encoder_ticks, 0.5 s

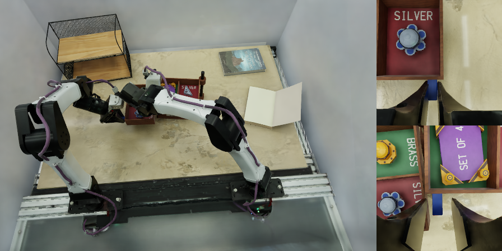R joints 57 125 109 -50 42 54, 345 58 123, 71 -12 -70, -14 -99 3, 38. L joints 3 106 71 -60 50 96, 318 210 85, -3 -77 -64, -100 3 0, 12. Camera -166 -35 902, 47 -3 -88, -8 -100 -1
2695,3470,3292,1474,2529,2667,38,2078,3251,2860,1364,2616,3145,12

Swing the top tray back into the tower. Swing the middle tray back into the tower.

2712,3462,3513,1245,2546,2689,38,2078,3251,2860,1364,2616,3145,0
